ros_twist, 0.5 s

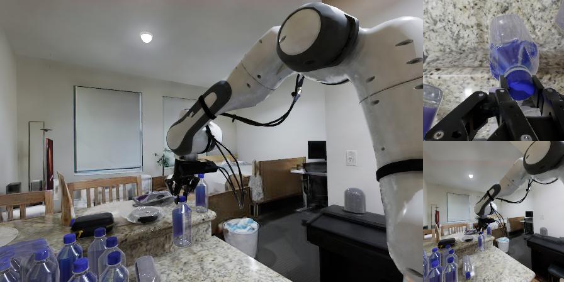R 674 -56 230, 28 -6 -96, 16 99 -1, 30. Camera 30 413 444, 71 -70 1, -70 -71 -2

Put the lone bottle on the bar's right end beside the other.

twist: {linear: {x: -0.001, y: 0.000, z: 0.005}, angular: {x: 0.00, y: 0.00, z: 0.00}}
gripper: {position: 0.000}
